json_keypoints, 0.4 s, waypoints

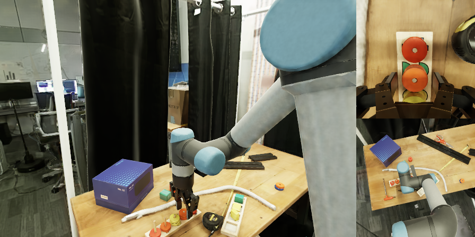R 476 62 44, 0 0 -100, -100 8 0, 49. Camera 53 473 536, 71 -66 -25, -69 -73 -3
{"arm": {"points": [475.4, 62.5, 163.6, 510.0, 59.2, 43.7, 441.1, 64.9, 43.5]}}

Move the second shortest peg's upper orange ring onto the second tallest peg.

{"arm": {"points": [476.1, 62.5, 163.8, 486.9, 61.1, 43.8, 464.9, 63.0, 43.8]}}
